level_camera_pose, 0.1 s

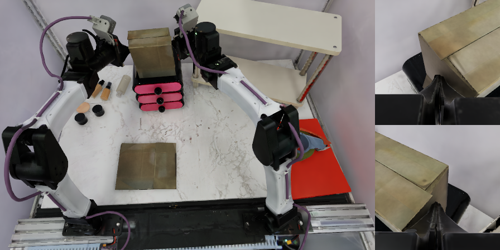R -61 535 648, -62 9 78, 78 -2 62, 0. L -223 553 639, 51 14 85, 86 -4 -51, 0. Camera 858, -2 86 51, 100 2 0
R485634412438509578578498562000 L444638410551514585586496449000

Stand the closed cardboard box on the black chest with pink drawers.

R483636411437508577577500563000 L446637409556508583583499444000
